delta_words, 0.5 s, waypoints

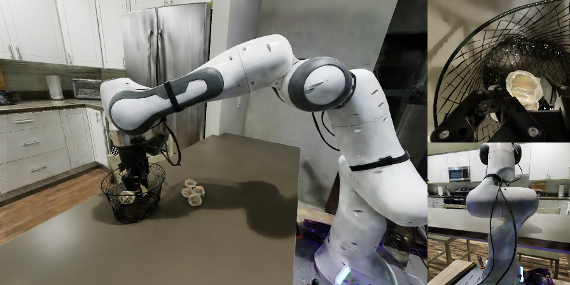R -215 359 493, 14 99 0, 0 0 -100, 48. Camera 408, 2 34 94, 100 -7 0

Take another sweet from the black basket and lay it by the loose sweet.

R right 34 up 92 away 16 ccw 10 close 1
